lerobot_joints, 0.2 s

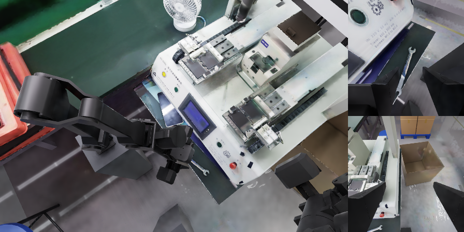R joints -1 71 73 -44 0 0, 354 -219 354, 75 -2 -66, -2 -100 0, 86. L joints -40 88 13 26 12 12, 199 -2 57, 37 -58 -73, -83 -55 1, 40. Camera 112 -43 797, 18 25 -95, 82 -58 0
{"right_j1.pos": -0.9, "right_j2.pos": 70.6, "right_j3.pos": 73.5, "right_j4.pos": -43.9, "right_j5.pos": 0.4, "right_j6.pos": -0.2, "right_grip.pos": 100, "left_j1.pos": -39.8, "left_j2.pos": 87.7, "left_j3.pos": 13.0, "left_j4.pos": 26.3, "left_j5.pos": 11.9, "left_j6.pos": 11.7, "left_grip.pos": 47}

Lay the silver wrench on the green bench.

{"right_j1.pos": -0.9, "right_j2.pos": 70.6, "right_j3.pos": 73.5, "right_j4.pos": -43.9, "right_j5.pos": 0.4, "right_j6.pos": -0.2, "right_grip.pos": 100, "left_j1.pos": -39.6, "left_j2.pos": 91.5, "left_j3.pos": 13.7, "left_j4.pos": 29.4, "left_j5.pos": 12.1, "left_j6.pos": 12.1, "left_grip.pos": 48}
